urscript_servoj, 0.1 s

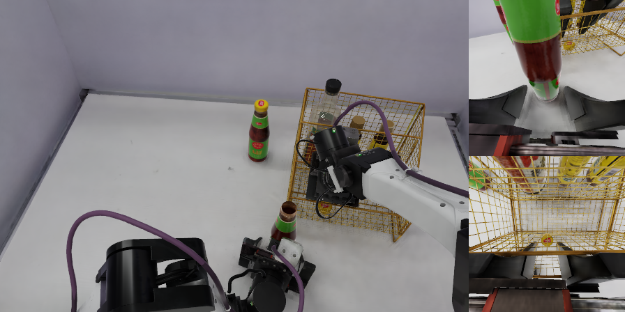R joints 26 99 70 -32 18 27, 371 -163 86, 56 -6 -83, -10 -99 1, 44. L joints -74 125 44 70 -57 -5, 259 -62 28, 96 -27 -10, -28 -96 -8, 83. Camera -107 -1 777, 64 7 -77, 10 -100 0
servoj([0.4487, 1.7205, 1.2233, -0.5543, 0.3108, 0.4776]) # right
rq_move(122) # right
servoj([-1.2856, 2.1865, 0.7617, 1.2273, -0.9932, -0.0927]) # left
rq_move(3) # left

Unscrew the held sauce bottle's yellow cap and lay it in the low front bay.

rq_move(123) # right
servoj([-1.2907, 2.1774, 0.7647, 1.2837, -1.0248, -0.0892]) # left
rq_move(1) # left
